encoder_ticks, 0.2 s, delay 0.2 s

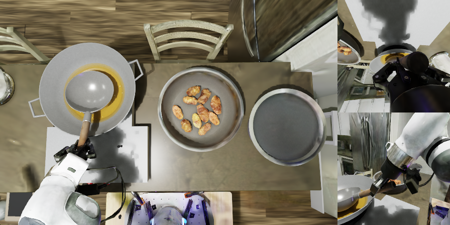R joints 11 -28 29 -143 -5 145 38, 420 308 261, 51 7 -86, -10 99 2, 31. Camera 454 -13 1011, 10 1 -99, -1 -100 -1
2169,1726,2376,419,1996,3698,2480,31

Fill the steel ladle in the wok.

2157,1731,2388,401,1974,3733,2483,0
